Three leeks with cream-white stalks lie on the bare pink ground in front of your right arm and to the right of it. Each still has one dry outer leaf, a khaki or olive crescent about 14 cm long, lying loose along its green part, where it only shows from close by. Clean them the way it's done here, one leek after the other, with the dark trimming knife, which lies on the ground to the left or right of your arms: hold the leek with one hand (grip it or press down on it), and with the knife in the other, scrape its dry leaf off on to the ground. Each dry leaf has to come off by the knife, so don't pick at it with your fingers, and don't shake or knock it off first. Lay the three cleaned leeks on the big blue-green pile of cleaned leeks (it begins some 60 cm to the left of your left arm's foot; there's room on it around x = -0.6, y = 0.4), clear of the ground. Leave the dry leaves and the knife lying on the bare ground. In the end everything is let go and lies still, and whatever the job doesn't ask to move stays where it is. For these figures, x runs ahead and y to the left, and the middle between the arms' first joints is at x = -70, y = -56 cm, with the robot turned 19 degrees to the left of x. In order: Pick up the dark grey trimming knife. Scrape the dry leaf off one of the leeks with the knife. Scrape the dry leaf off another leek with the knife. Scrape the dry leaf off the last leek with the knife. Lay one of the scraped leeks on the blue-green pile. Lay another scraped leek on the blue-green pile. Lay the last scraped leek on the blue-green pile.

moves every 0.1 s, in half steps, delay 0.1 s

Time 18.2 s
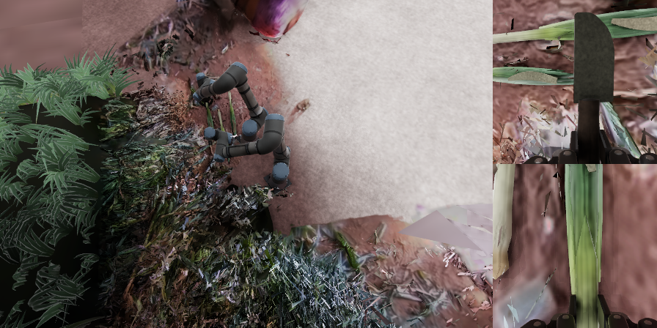C568 R407996588508594466402500479023 L421954493484591538516540410022

L419610668516502502490
L426604656516502502490
L440586629513502501490
L454570605511500500490
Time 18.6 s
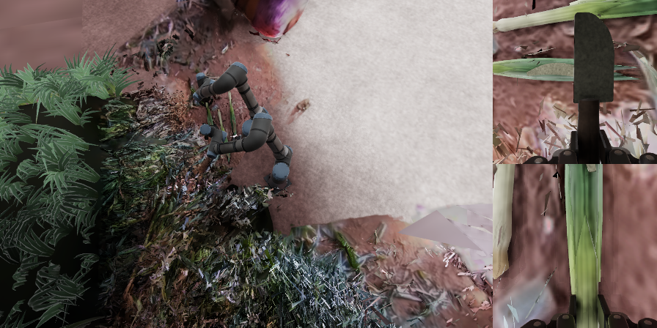C568 R407996588508594466402500479023 L410968513484588544515546413022

L470548570508500501490
L482530545
L490516524
L495508513
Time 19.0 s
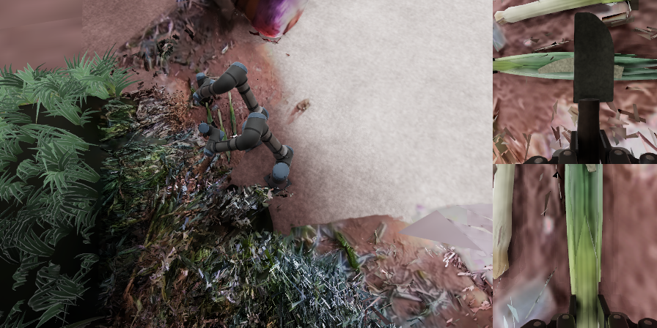C568 R407996588508594466402500479023 L406974523484587547515550414022

L497502507
L499500504
hold
hold
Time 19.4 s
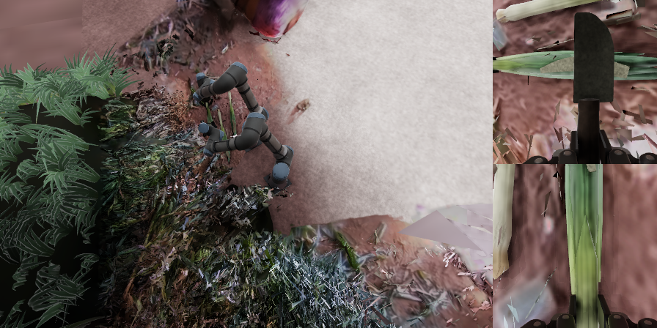C568 R407996588508594466402500479023 L405975524483586548515550415022

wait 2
L496504520
L493508540499500497490
L486514568
L481522587
L478524599500500496490
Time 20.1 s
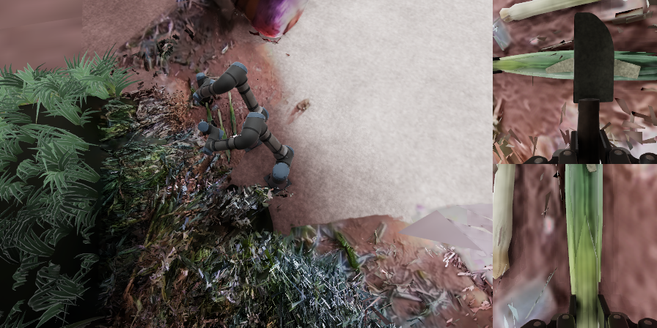C568 R408996588508594466402500479023 L405976528484586548515550415022

L475526606
L476528611502500494490
L475528613502498494490
L475528613502498494490
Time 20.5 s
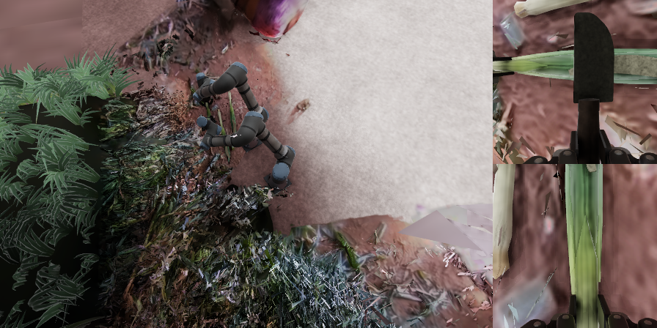C568 R408996588508594466402500479023 L402978541485586548516550415022

L475528613500498494490
L477526601
L483524588
L488518562
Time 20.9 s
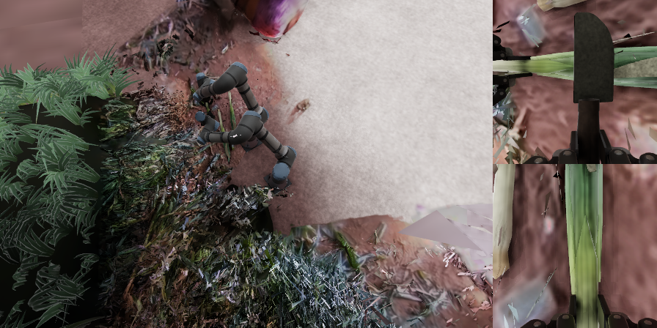C568 R408996588508594466402500479023 L398981554487586549517550415022

L494512538
L496508520
L498504510
L499504504
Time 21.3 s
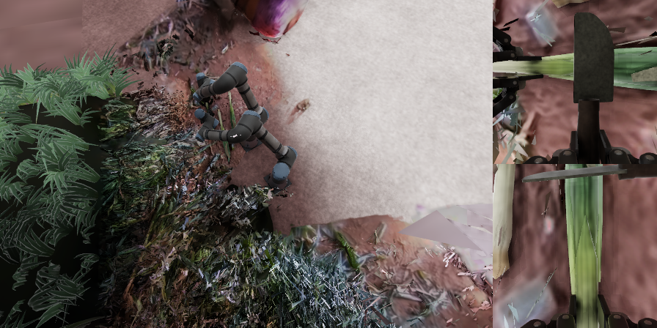C568 R408996588508594466402500479023 L397983560487587548518550415022

hold
hold
hold
hold
